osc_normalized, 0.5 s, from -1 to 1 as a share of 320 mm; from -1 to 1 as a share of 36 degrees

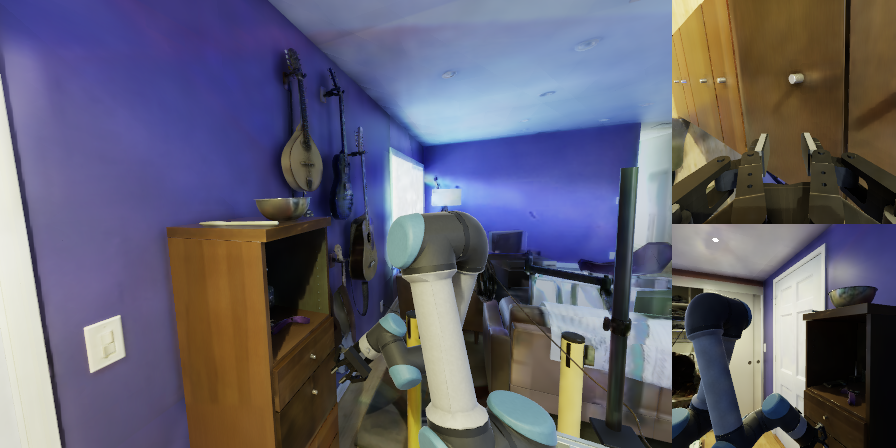R 492 -156 71, 68 1 -73, 73 -4 68, 30. Camera 95 615 677, 44 -89 -10, -90 -44 -5

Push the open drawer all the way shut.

[-0.011, 0.006, 0.001, 0.005, 0.038, 0.009, 0.29]
